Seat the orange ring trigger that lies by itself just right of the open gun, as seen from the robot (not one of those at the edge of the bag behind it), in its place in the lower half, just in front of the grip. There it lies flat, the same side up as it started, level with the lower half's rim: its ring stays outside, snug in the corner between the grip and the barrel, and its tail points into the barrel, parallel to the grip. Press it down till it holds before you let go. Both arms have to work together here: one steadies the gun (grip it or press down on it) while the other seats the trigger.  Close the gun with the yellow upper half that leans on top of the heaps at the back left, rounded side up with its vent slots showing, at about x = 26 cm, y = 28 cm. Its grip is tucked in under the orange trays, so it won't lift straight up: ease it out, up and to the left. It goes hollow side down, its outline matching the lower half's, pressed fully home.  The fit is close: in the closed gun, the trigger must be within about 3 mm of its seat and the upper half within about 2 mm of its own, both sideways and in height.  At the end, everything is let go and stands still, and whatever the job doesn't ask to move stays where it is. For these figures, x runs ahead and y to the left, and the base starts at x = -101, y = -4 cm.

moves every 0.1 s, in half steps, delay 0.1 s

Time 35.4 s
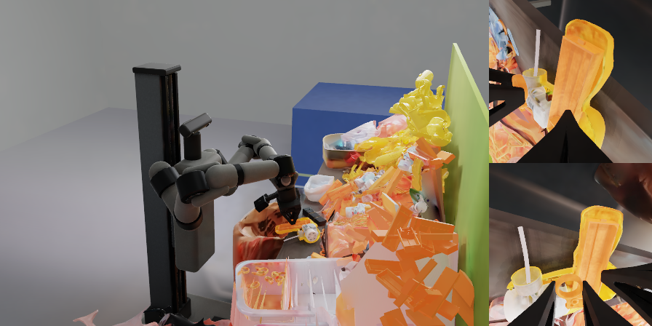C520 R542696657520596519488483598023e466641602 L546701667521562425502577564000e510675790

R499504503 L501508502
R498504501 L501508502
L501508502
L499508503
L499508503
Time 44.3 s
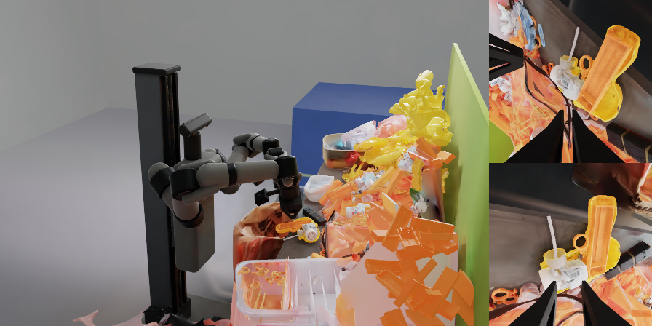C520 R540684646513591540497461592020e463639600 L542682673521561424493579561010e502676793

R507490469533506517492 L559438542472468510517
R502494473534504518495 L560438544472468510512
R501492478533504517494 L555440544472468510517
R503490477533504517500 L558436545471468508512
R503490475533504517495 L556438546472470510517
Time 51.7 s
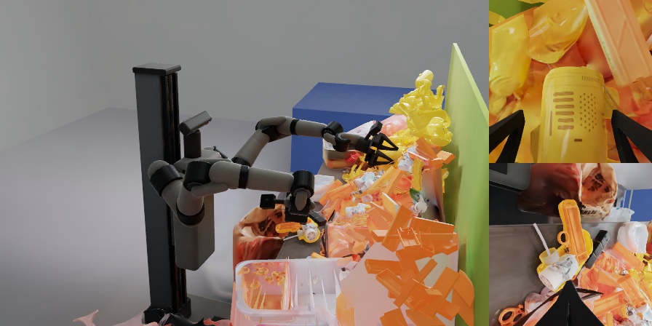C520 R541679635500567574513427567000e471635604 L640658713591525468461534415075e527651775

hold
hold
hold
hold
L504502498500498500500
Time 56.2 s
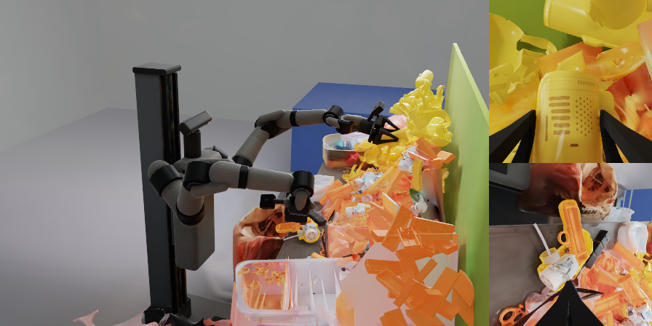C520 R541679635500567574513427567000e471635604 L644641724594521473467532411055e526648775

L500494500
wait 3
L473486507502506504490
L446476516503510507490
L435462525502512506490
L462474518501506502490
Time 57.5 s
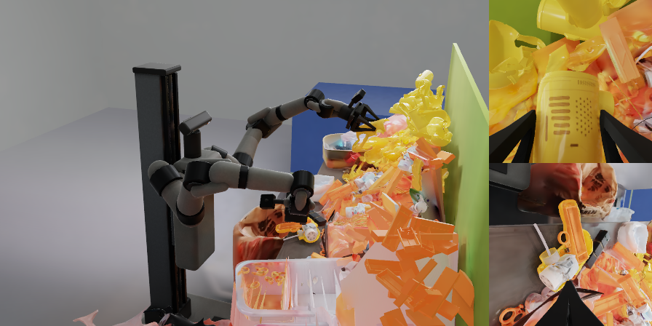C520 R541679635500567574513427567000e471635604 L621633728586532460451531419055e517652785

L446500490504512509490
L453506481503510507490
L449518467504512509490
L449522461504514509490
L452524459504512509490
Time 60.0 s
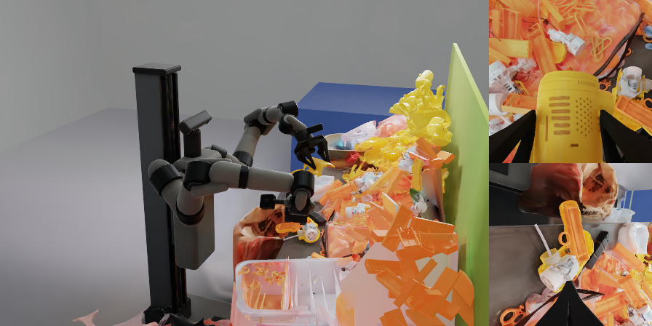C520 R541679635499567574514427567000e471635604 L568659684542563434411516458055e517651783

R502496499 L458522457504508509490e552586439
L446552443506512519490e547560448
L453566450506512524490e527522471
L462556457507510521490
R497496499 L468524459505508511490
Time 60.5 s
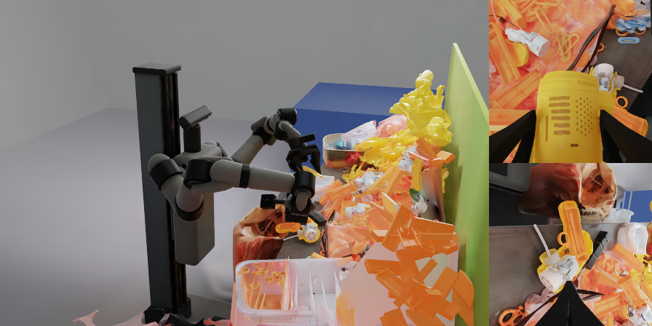C520 R541679635499567574514427566000e472632603 L559665674532567433406511466054e522655777

R500496500 L458520452504510509490
L468532449505510511490
R498506501 L475540445506510510490
R498510501 L482544447506508508490
R500514500 L492550451505508507490
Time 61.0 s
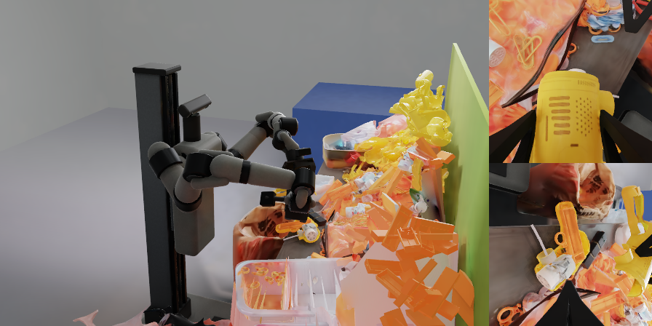C520 R541677635499567574514427566000e472628601 L552674662520570432403505476054e526646772

R500510500 L501546456502506506490
R500506500 L504540464502506504490
L500532470502506504490e516464476
L501524478e511458480
L499514487
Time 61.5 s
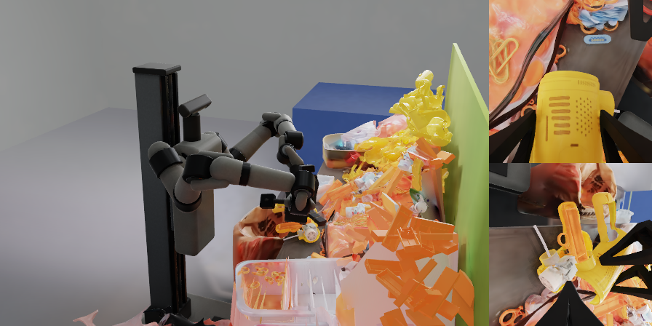C520 R541679635499567574514427566000e472629601 L554683654516572432402502479054e531643766

L495514489
L498524496e503476492
L499526498e501468493
L499514498
L502506495
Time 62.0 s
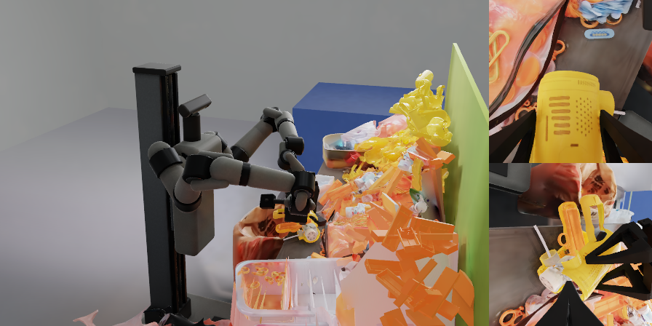C520 R541679635499567574514427566000e471629601 L554686653515571432402502480054e532638765

L501518497
L499518498e502474490
L497512499e501474493
L495500498
L497496497
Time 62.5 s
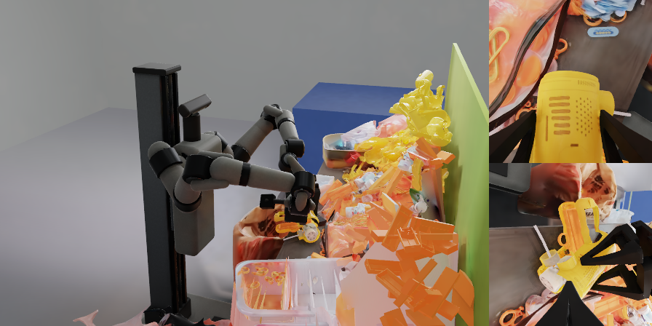C520 R541679635499567574514427566000e471629601 L554688653516572432402502480054e532635764

hold
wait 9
L499502498503502501490
L499508498
L502510499
L504510500503500501490e501482491
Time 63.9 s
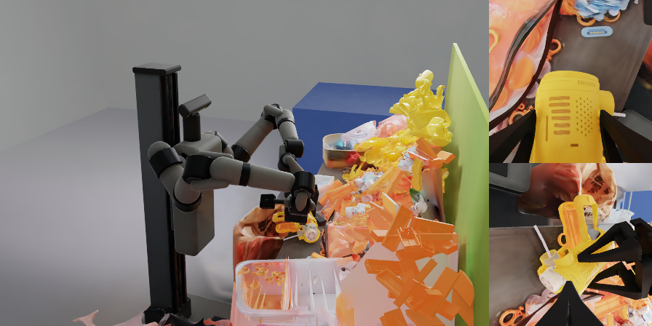C520 R541679635499567574514427566000e471629601 L553690652513573433402501482054e532634763

L504514498e502480488
L504504498
hold
hold
hold
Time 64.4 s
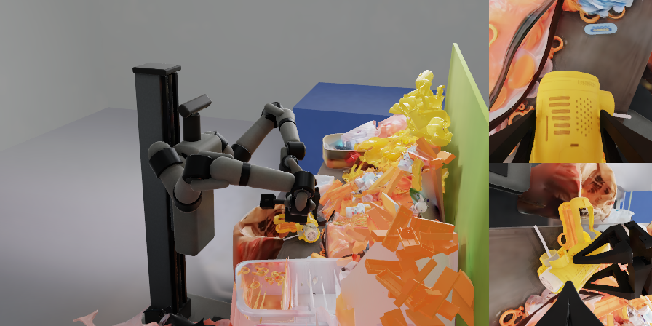C520 R541679635499567574514427566000e471629601 L554692652513573433402500481054e533633762

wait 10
L503502501503498501490
L506508504
L507512501
L507512501
L504516500
L504516498
L504516498e501490493
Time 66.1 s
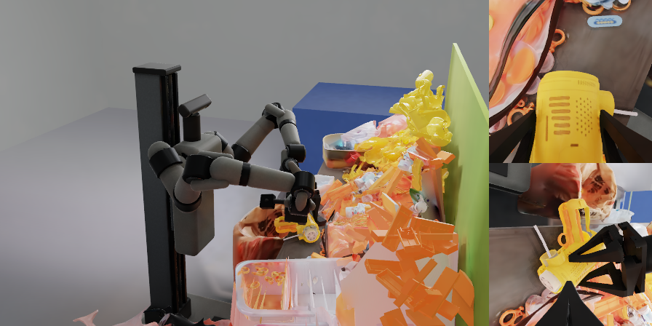C520 R541679635499567574514427566000e471629601 L554696652513574434402501481054e533633761

L504516500e501486493
L503508501
L496512502
L501516502
L501514502
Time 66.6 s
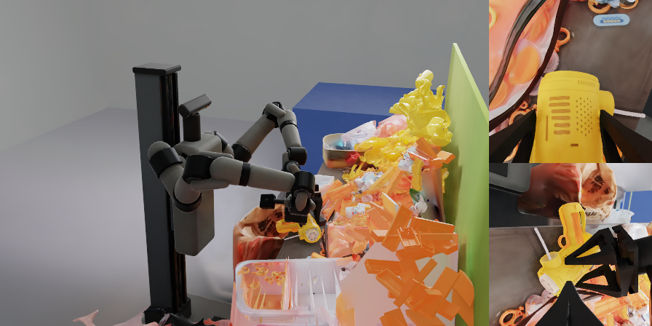C520 R541679635499567574514427566000e471629601 L556698652514574434402501480054e533632760

L497508499
L498508501
L498508501
L498508501
L498508501
L498506501
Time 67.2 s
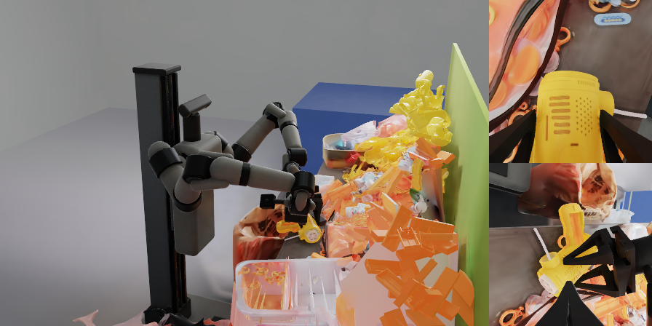C520 R541679635499567574514427567000e471629601 L556698652514573433402501480054e534632760

L498506501
L499506503
L497504503
L497504503
L497506503
L497506503
L497504503
L498502501
L499500498
L499500498500500500523
L498500501500500500523
L496500502500500500520
L500492500
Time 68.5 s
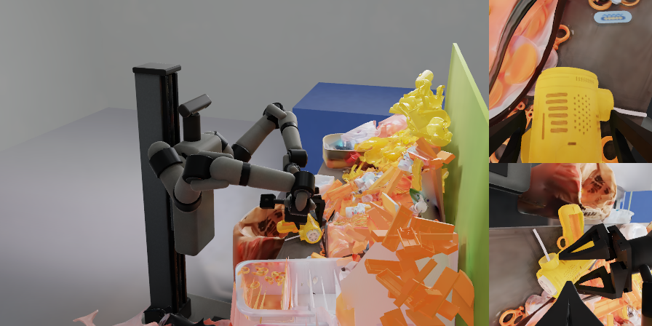C520 R541679635499567574514427567000e471629601 L556699651513574434402500480075e534632760

L504488498
L501490497
L502492499
L498474505
L493456509
L494440518
L497438523
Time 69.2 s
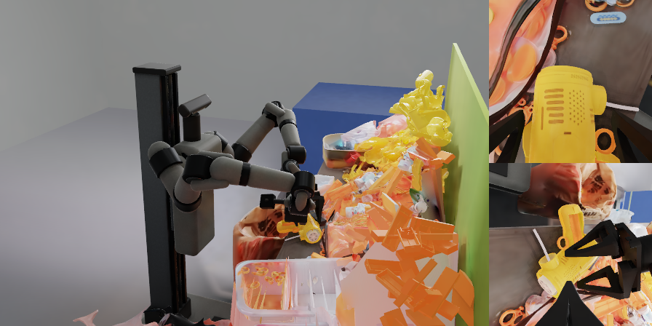C520 R541679635499567574514427567000e471629601 L555693654514574434402502480075e531631764

L497430540
L501420554
L503412559
L503410559
L501444532e479520533
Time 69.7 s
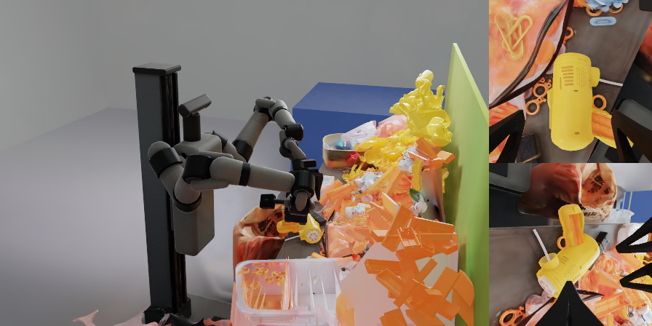C520 R541679635499567574514427566000e471629601 L555676667514575435402501481075e524630774

L501474508e496516510
hold
hold
hold
hold
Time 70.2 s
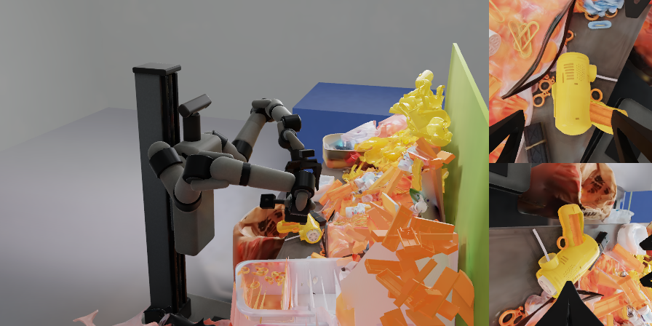C520 R541679635499567574514427567000e472629601 L555673668515573434402502481075e522633778

hold
hold
hold
hold
hold
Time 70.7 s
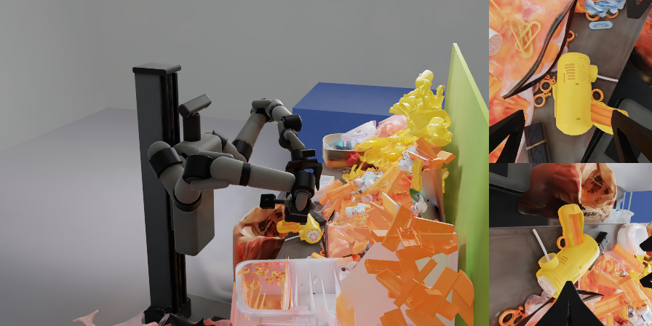C520 R541679635499567574514427567000e472629601 L555673668514573434402502481075e522633778

hold
hold
hold
hold
hold
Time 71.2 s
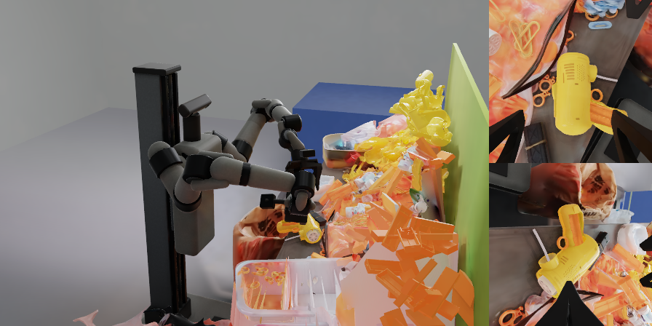C520 R541679635499567574514427567000e472629601 L555673668514573434402502481075e522633778

hold
hold
hold
hold
hold
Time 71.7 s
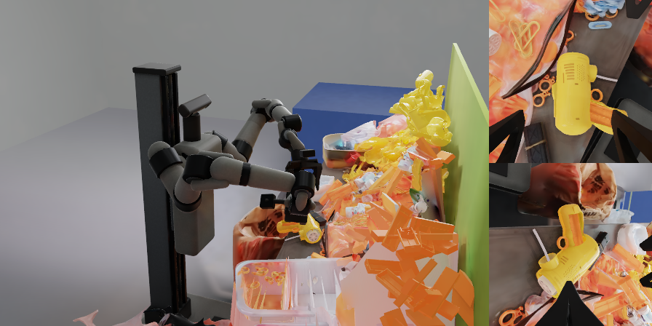C520 R541679635499567574514427567000e472629601 L555673668514573434402502481075e522633778

done
